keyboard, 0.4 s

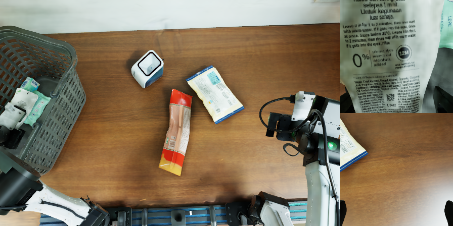R 344 705 246, 10 83 55, 99 -4 -12, 97. L -559 860 265, -24 90 36, 87 37 -34, 74. Camera 919, 0 93 36, 100 0 0

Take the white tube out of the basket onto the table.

L> r1 s1 x40
